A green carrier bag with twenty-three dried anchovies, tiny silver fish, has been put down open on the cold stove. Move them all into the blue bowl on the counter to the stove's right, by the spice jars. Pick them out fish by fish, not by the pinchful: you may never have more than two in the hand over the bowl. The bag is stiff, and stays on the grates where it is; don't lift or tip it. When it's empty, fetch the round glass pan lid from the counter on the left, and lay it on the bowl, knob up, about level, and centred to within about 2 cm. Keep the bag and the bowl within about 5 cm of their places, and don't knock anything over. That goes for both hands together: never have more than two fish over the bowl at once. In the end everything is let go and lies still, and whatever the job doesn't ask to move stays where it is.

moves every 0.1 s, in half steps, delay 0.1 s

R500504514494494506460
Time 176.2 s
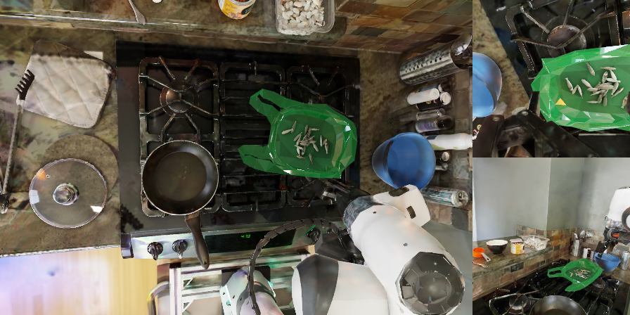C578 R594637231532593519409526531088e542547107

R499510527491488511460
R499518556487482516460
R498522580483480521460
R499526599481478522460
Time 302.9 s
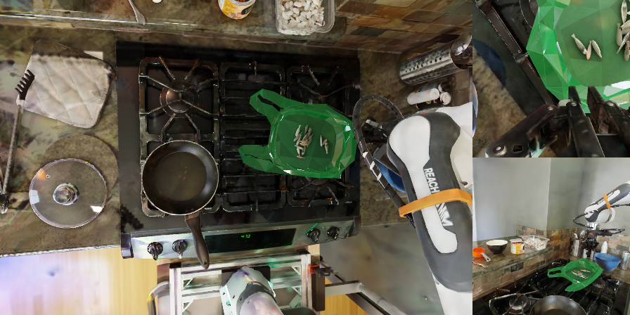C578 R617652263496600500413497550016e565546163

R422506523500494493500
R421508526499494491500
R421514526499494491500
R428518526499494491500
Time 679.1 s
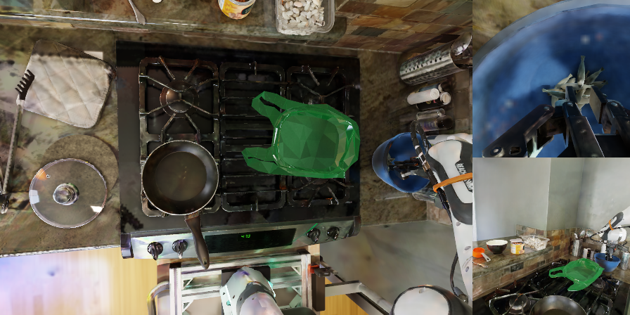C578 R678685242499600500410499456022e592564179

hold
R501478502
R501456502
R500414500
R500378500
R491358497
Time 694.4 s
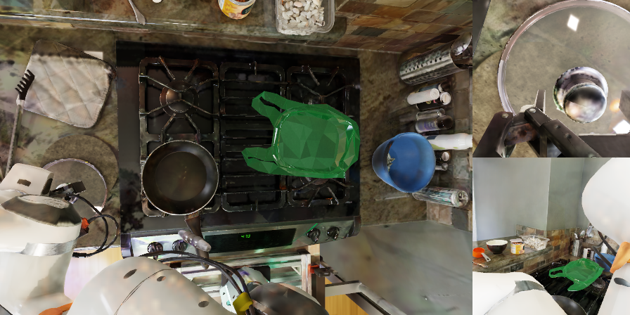C578 R422685222500600500410500456078e522564185

hold
R500500500500500500460
R500500500500500500460
R500500500500500500460
R500500500500500500460
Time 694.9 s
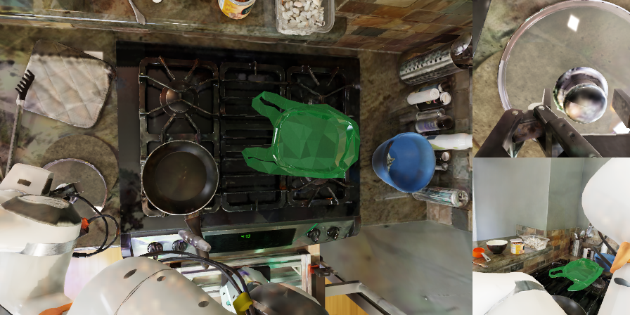C578 R423685222500600500410500456061e522564185

R500500500500500500460
R500500500500500500460
R500500500500500500460
R500500500500500500460
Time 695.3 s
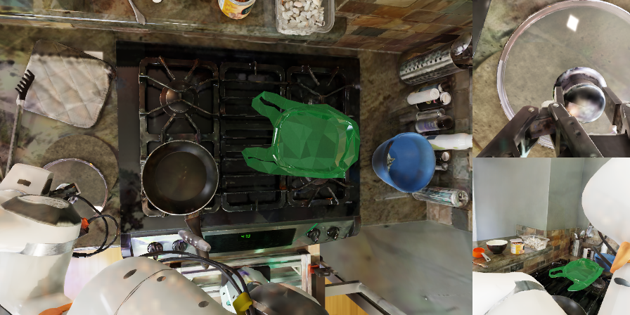C578 R422685222500600500410500456044e522564185

R500500500500500500460
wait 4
R500484500
R500470500
R500428500
R499388498
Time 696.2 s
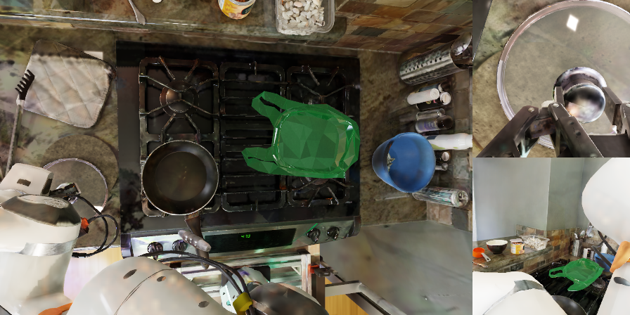C578 R423685222501600500410501456044e522563184

R501352497
R503334498
R508344497
R511364495
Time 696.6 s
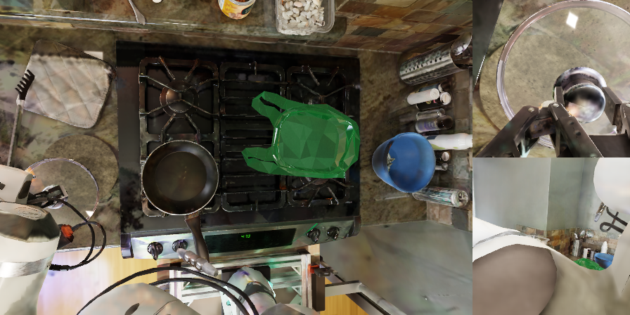C578 R421668222501600500410501456044e524559180

R511410495
R509448496
R508474494
R507486496
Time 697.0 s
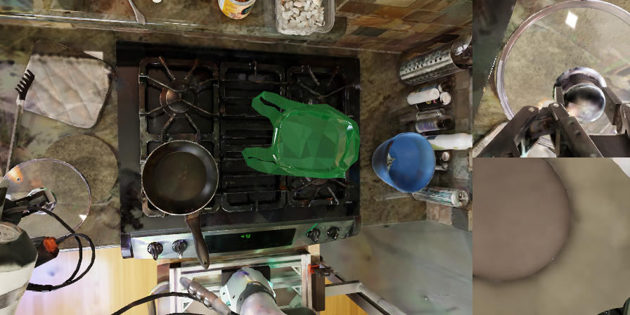C578 R422656222502600502410502456044e526554174

R505486497
R504486495
R505486497
R505488497
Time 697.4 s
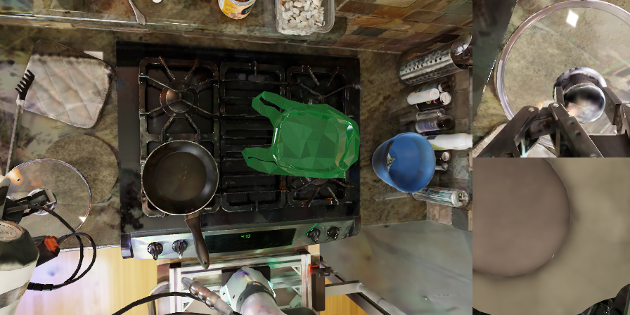C578 R422655222501600500410501456044e527554174

R503490498
R505494497
R503498498
R503502498
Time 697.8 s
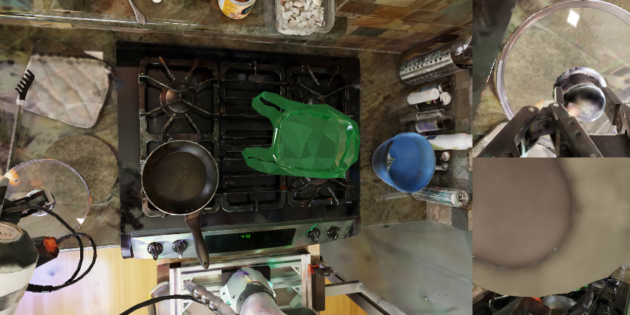C578 R422653222500600500410500456044e527554174

R503504501
R503504501
hold
hold
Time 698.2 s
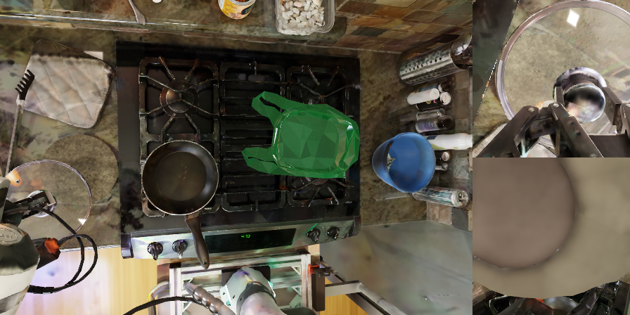C578 R423654221501600500410500456044e527553173

hold
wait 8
R517490503
R535478505
R562468507
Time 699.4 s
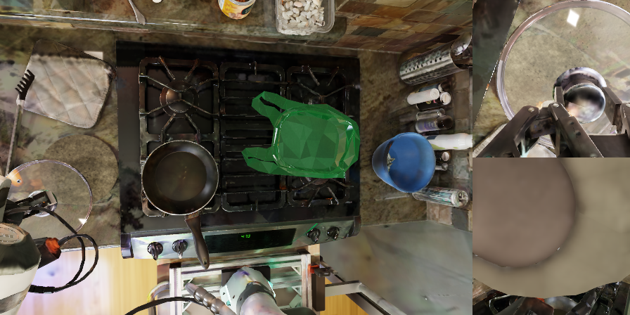C578 R423653221500600500410500456044e528553172

R582460508
R593458505
R600466505
R602472504
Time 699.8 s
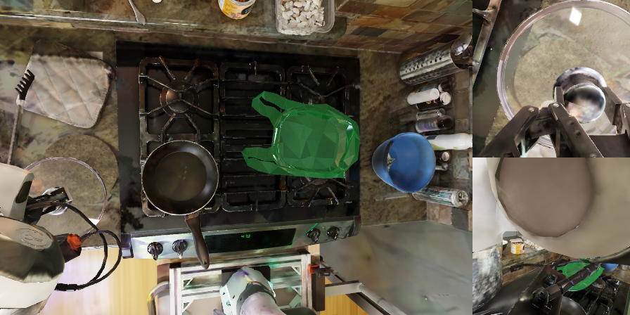C578 R434648223500600498410499457044e533548165

R603480503
R603486503
R605492506
R604494508
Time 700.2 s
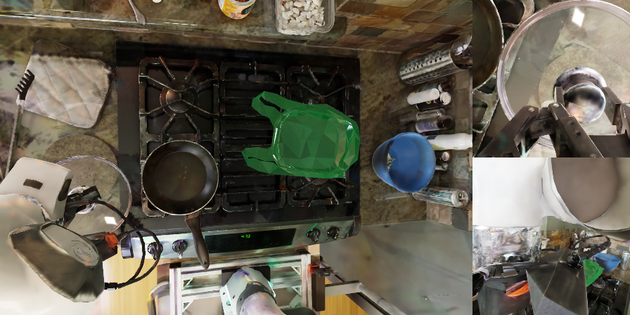C578 R448645224500600498410499457044e537543152

R604496508
R604496508
R601498507
R601498507
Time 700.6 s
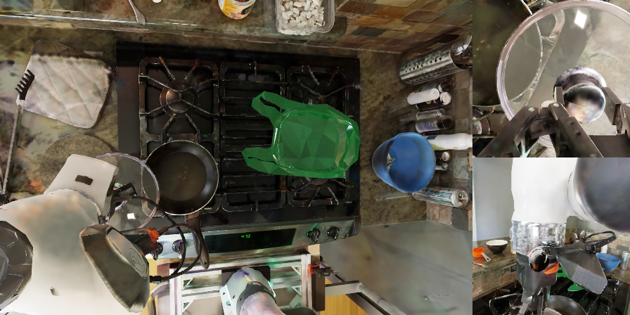C578 R463645226500600498410499457044e539542141

R598498506
R597498508
R597498508
R597498508
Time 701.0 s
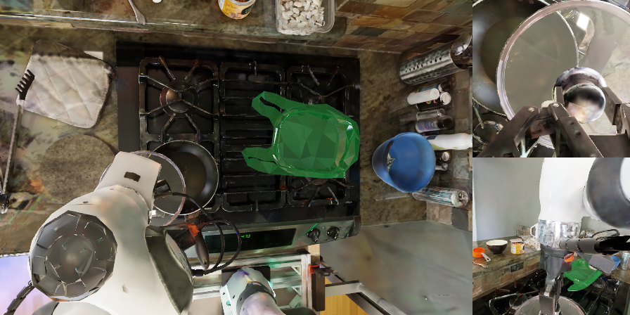C578 R479645227500600499410500457044e541541132

R595498506
R595500506
R595500506
R594500507
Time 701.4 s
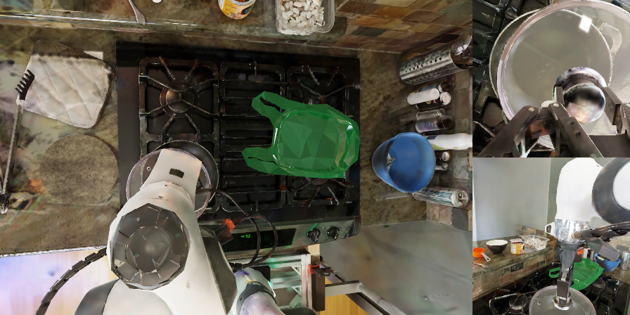C578 R494645229500600500410500457044e543542125

R594500507
R594500507
R594500507
R595498509
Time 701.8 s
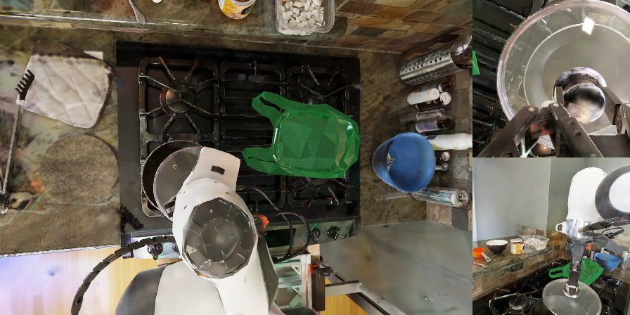C578 R508645230499600500410499457044e544542121

R598498509
R599498511
R602500509499496496490
R605500509498496494490
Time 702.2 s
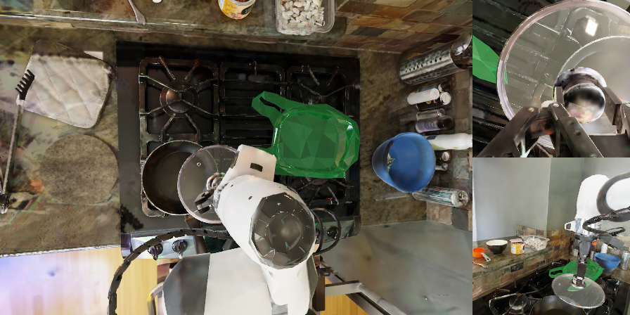C578 R522645231497600500409498458044e545543118

R605500509498496494490
R606500511499496491490
R606500511499496491490
R603500510497496492490
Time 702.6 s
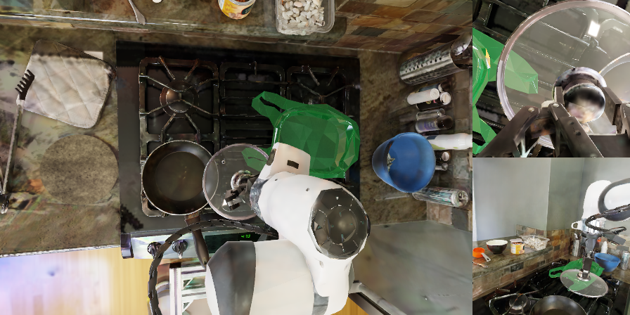C578 R536645233497600501409497458044e546543117

R604500512498496494490
R604500512498496494490
R605502514497496492490
R607502515497496492490
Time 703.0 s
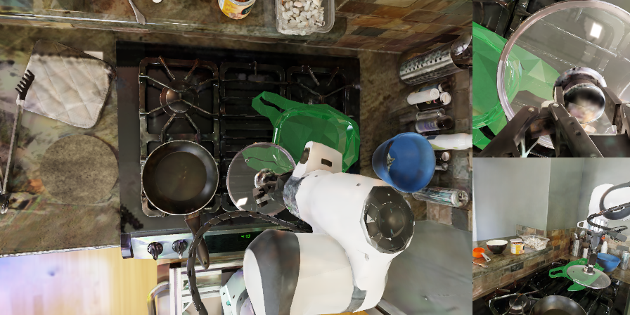C578 R551644234497600501409498458044e547543118

R606504518497496492490
R605504521496494493490
R608504524496494493490
R610504528496496493490
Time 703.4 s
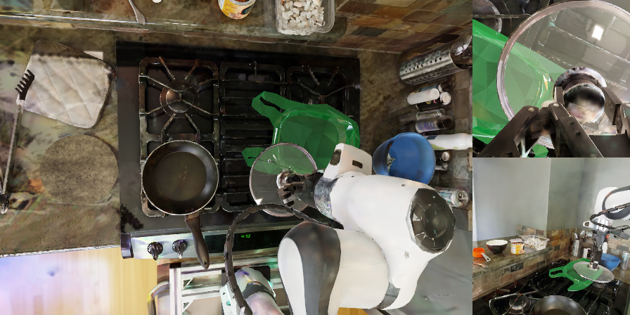C578 R565644233497600502409498458044e547542119

R610502532496496493490
R612504531496496493490
R612504531493496493490
R614504530493496493490
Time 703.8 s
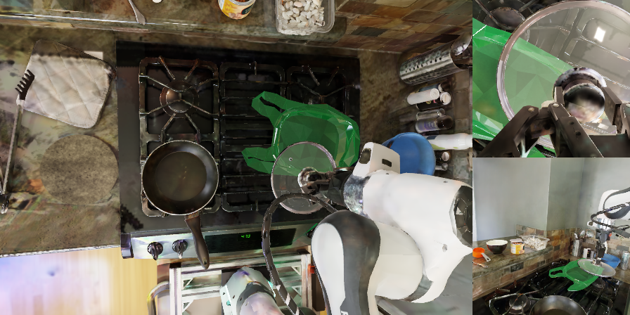C578 R579644235497600503409498458044e549542123

R615504531493496493490
R615504531493496493490
R617504530493496493490
R618506532493496493490
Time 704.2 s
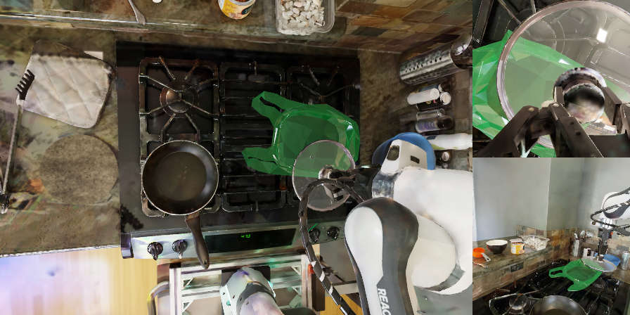C578 R594644236497600503409499458044e552541129

R619506531493496493490
R619508531493496493490
R620508528493496493490
R620508528493496493490
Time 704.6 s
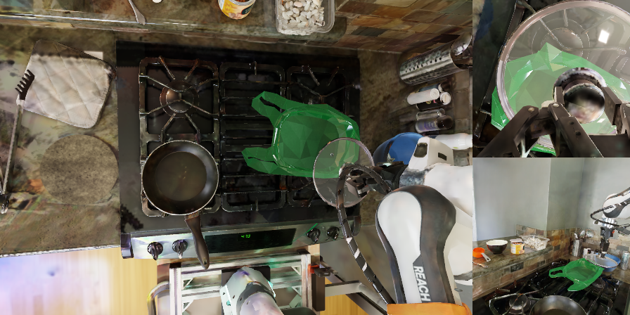C578 R608644238497600503409499458044e555540135

R620508528491496494490
R620508528491496494490
R618510529492496496490
R615510529492496496490
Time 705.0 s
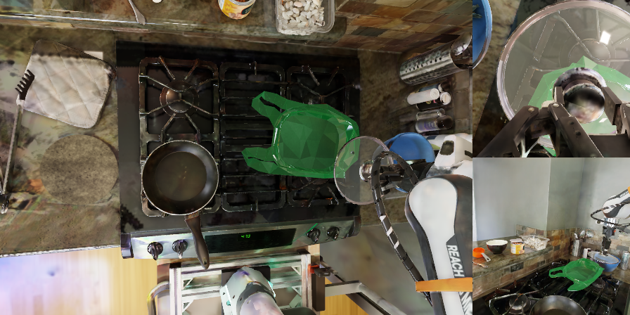C578 R623643239499600504409500458044e560541142

R614512530492496498490
R612512531492496498490
R611512529491496501490
R610516528491496501490
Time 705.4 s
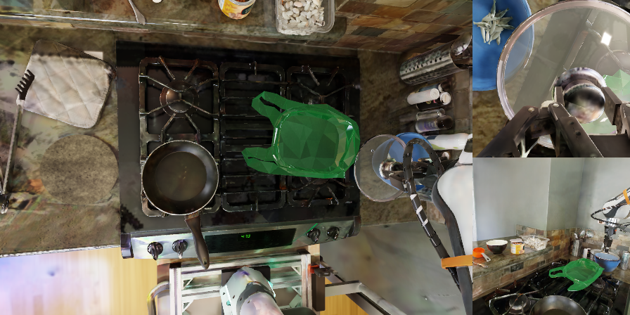C578 R639643241501600504410502457044e564542150

R610520528491496501490
R604522526491496501490
R576520524489498502490
R566522523489498502490
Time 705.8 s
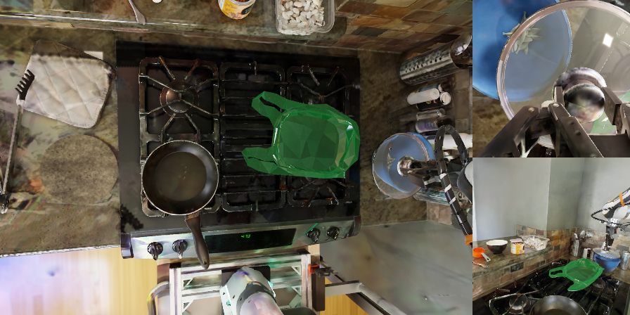C578 R653644242501600504410503457044e570545158

R559522523489496502490
R555522521492496503490
R553522518492496503490
R546522515492498503490
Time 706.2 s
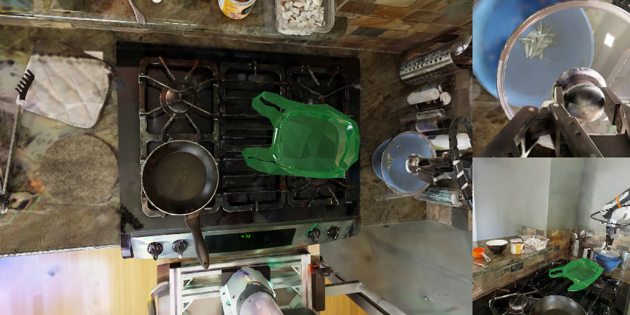C578 R661645244501600503410503457044e574548164

R539522515492498503490
R532520515492498503490
R529520514492496503490
R525518512492496503490
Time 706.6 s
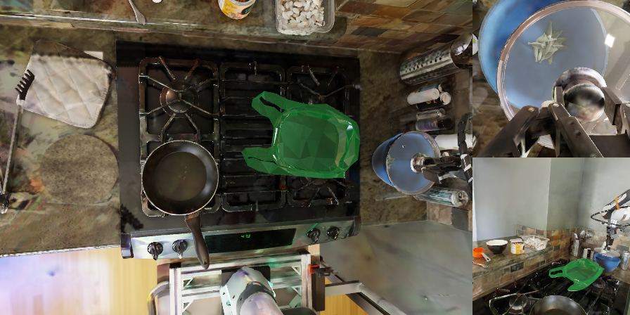C578 R666646244501600503410503457044e576550167

R523518513492498503490
R522520512492498503490
R517518511492498503490
R514518510492498503490
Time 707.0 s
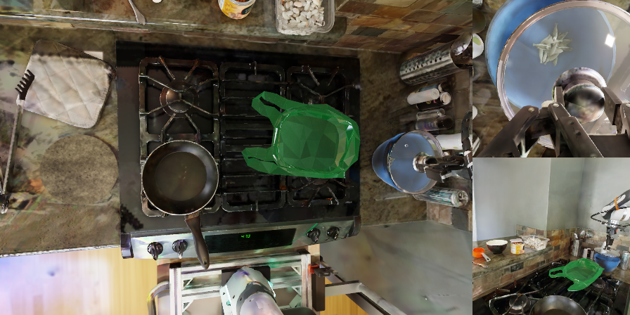C578 R668647245502600503410503457044e578551168

R508516509492498503490
R508516509493496504490
R506516508493496504490
R507516507492498503490
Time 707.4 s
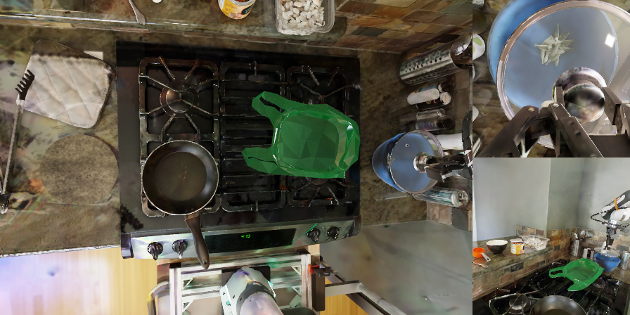C578 R669647245501600503410503457044e578551169

R508514509492498503490
R508510509
R506504506
R502500503
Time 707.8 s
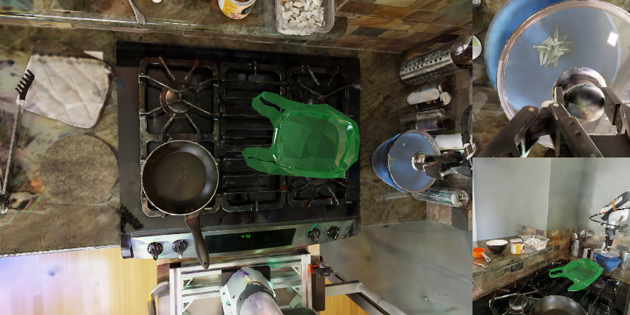C578 R670649246500600500410500456044e580553171

R499496498
R498494497
R497496495
R497498495
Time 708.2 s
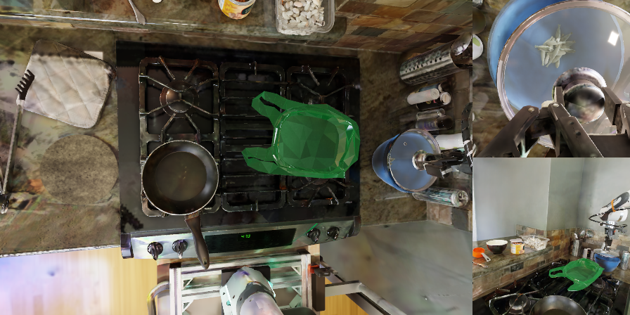C578 R670649247500600499410499456044e581554172

R495498496
R495498496
R495498496
R495498496
R497498495
R497498495
R497500495
R497500495
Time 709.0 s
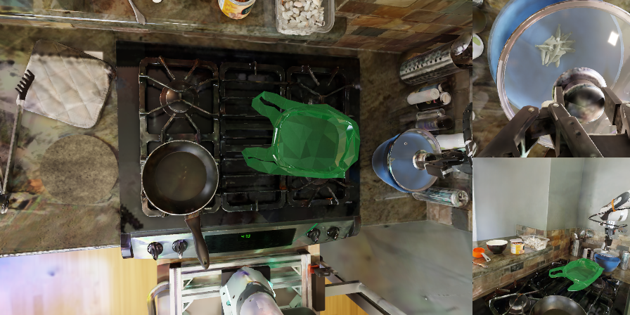C578 R670649247500600500410499456044e581554172

R497502495
R498502497
hold
hold
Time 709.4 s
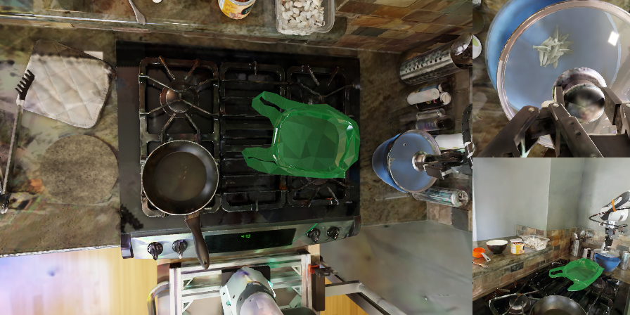C578 R670649246499600499410499456044e580553172

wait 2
R513504501
R522506497
R539514493
R550522493
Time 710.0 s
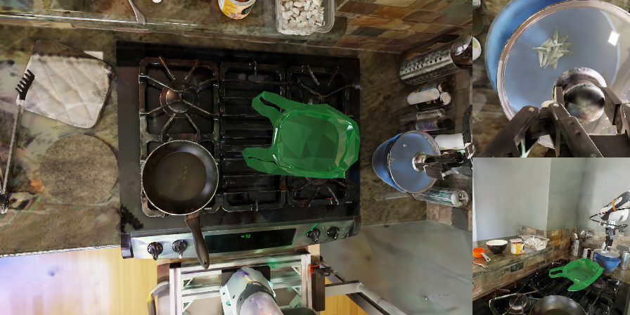C578 R670649245499600499410499456044e581553172

R548524499
R543532507
R537534516
R531532520
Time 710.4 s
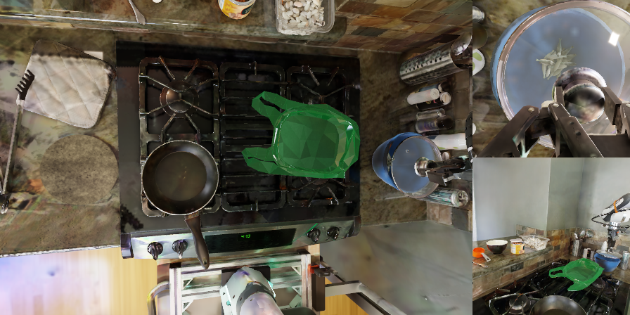C578 R674651241499600498410499456044e582554172

R526528524
R523524523
R520520523
R520516523
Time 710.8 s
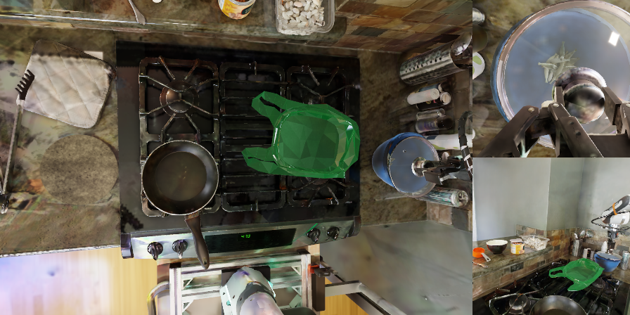C578 R675655241500600498410499456044e583555173

R519516521
R519514521
R519516521
R516518520
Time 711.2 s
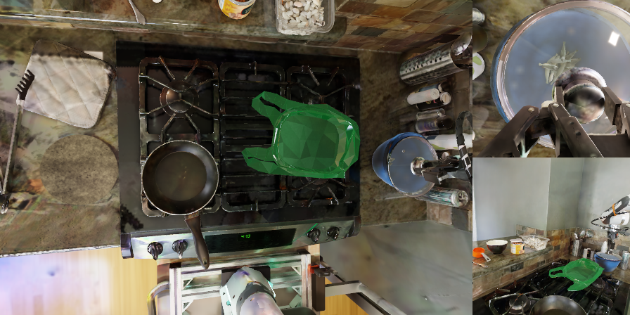C578 R676656242500600497410499456044e584556173

R516520520
R516520520
R516520520
R515520519
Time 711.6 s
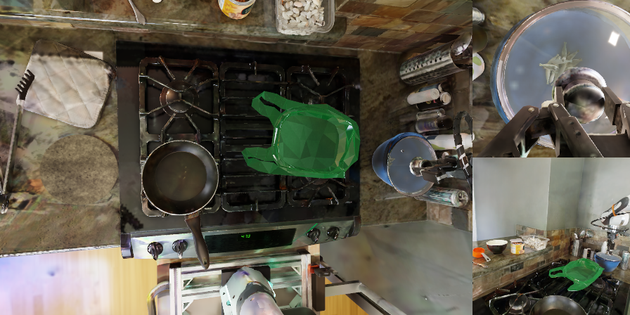C578 R676657242500600497410499456044e584556174

R515518519
R515514519
R515512519
R512512518506500501490
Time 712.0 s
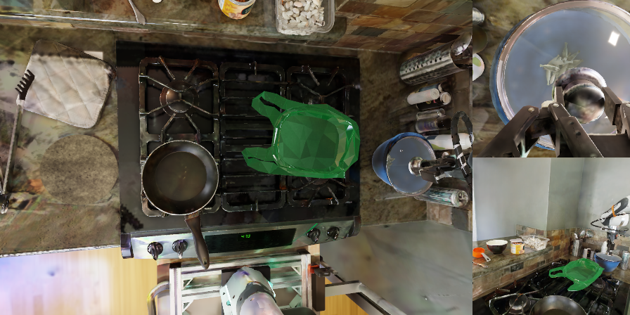C578 R676658242500600497410499456044e584557174

R512510518506500501490
R513510516
R511508512
R508506509
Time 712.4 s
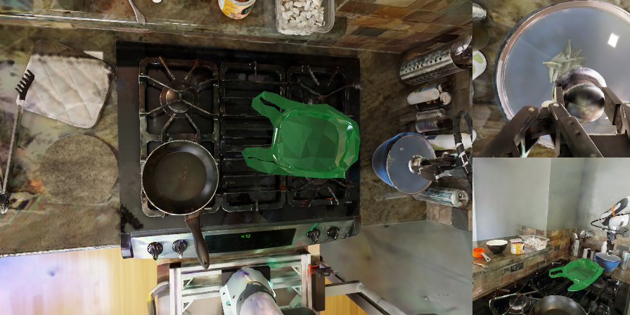C578 R677658243500600499410499456044e585557175

R503506505
R501506502
hold
hold
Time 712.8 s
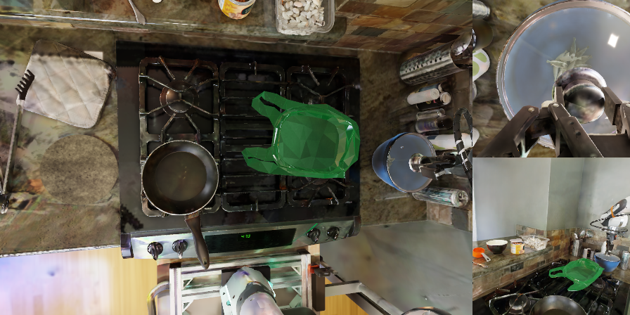C578 R678659245500600500410500456044e586558176

R498498497
R498498497
R498498497
R498498497
R498498497
R498498497
R498498497
R498498497
R498498497
R496498498
R496498498
R496498498
R496498498
R496498498500500500522
R496498498500500500522
R496498498500500500522
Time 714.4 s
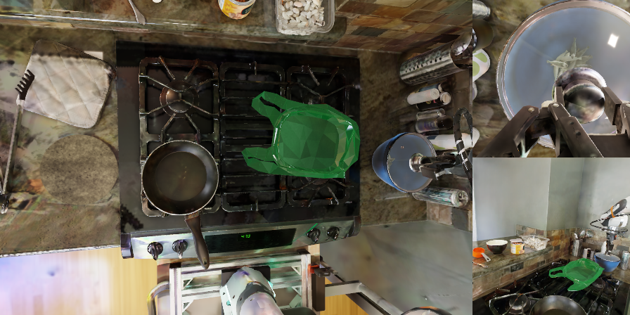C578 R678659245500600500410500456047e586558176

R496500498500500500515
R498504497500500500507
R498506497
R498508497
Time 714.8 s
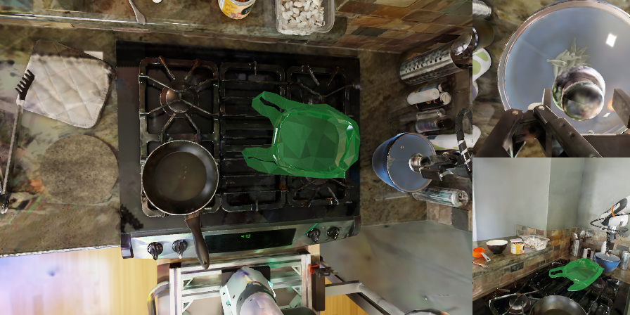C578 R678658245500600500410500456066e586558175

R498506497
R499506498
hold
hold
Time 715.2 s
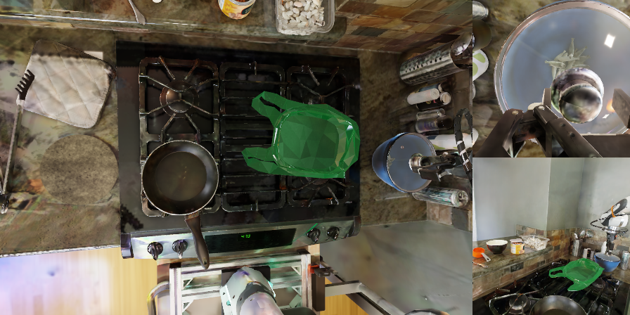C578 R678659244499600500410499456066e586558175

hold
R502484503
R502470503
R501430502
R501394502
R502374499
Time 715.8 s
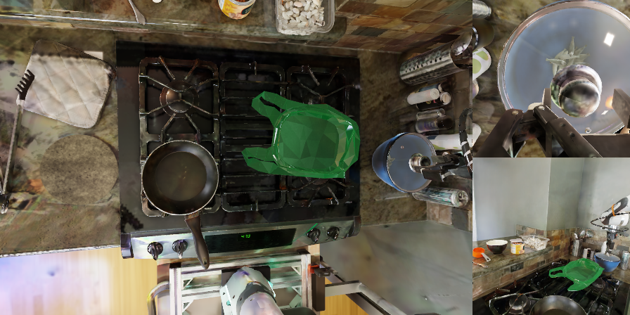C578 R678655244500600501410500456066e585557174

R503368498
R504408495
R507450496494502499500
R508484494492502498500
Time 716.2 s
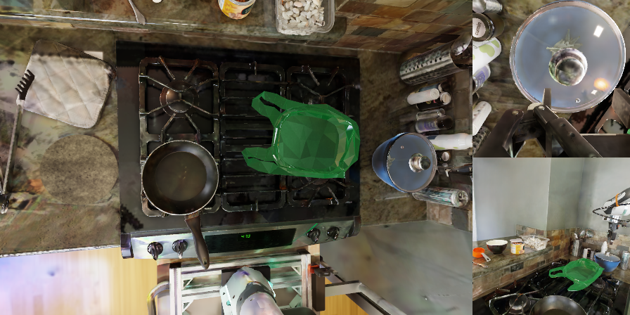C578 R677637245499600503411501455066e582554171

R511502495492502498500
R511504495492502498500
R511504498492502498500
R510502501494504499500
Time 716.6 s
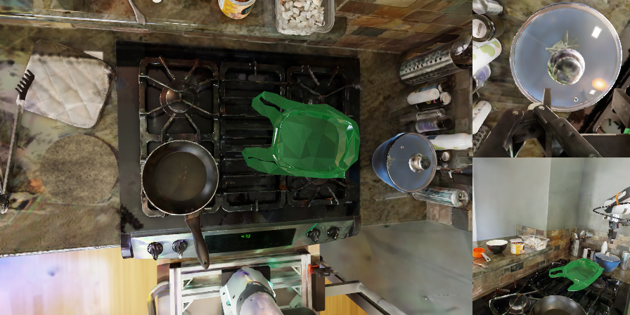C578 R677636244500600502411501455066e582553170

R509500503
R508500504
R504498502
hold
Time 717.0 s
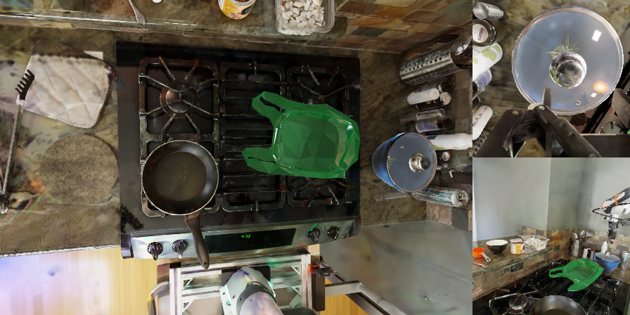C578 R678637244500600500410500456066e583554171

hold
hold
hold
hold
